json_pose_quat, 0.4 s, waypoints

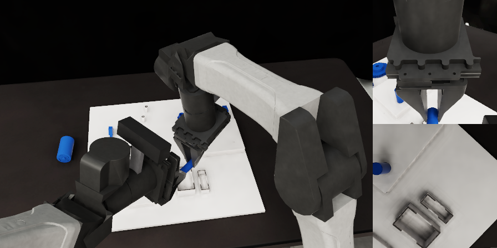R 344 -80 121, 12 -15 -98, -76 -65 1, 12. L 311 -41 130, 61 -74 -28, -77 -64 -1, 32. Camera -121 10 706, 69 -12 -71, -16 -99 0
{"right": {"position": [0.344, -0.080, 0.121], "rotation": [0.044, 0.903, -0.417, 0.089], "gripper": 0.012}, "left": {"position": [0.311, -0.041, 0.130], "rotation": [0.253, 0.723, -0.342, 0.544], "gripper": 0.032}}

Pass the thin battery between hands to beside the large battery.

{"right": {"gripper": 0.000}, "left": {"position": [0.321, -0.053, 0.120], "rotation": [0.255, 0.728, -0.332, 0.542]}}
